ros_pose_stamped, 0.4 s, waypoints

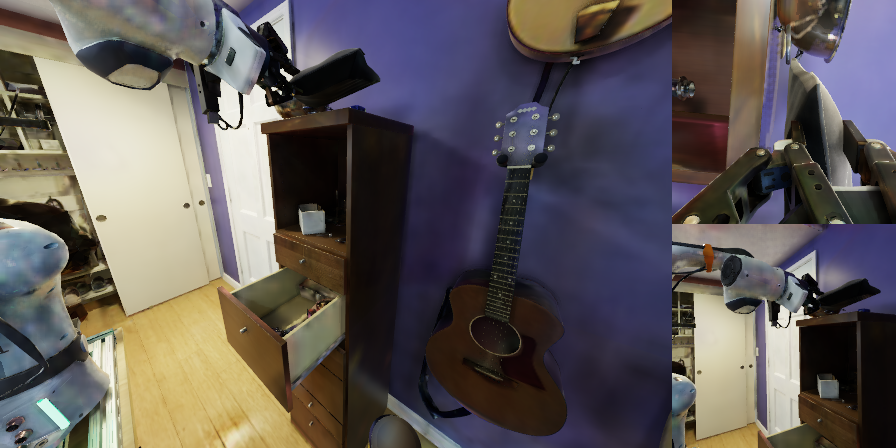R 495 -164 651, 96 28 -3, 0 10 99, 31. Camera 163 -601 489, 69 66 -30, 69 -73 0
pose: {position: {x: 0.4947, y: -0.1638, z: 0.6513}, orientation: {x: 0.403, y: 0.595, z: 0.536, w: 0.444}}
gripper: {position: 0.0315}

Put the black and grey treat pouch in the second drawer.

pose: {position: {x: 0.4161, y: -0.1418, z: 0.6621}, orientation: {x: 0.469, y: 0.581, z: 0.505, w: 0.432}}
gripper: {position: 0.0000}
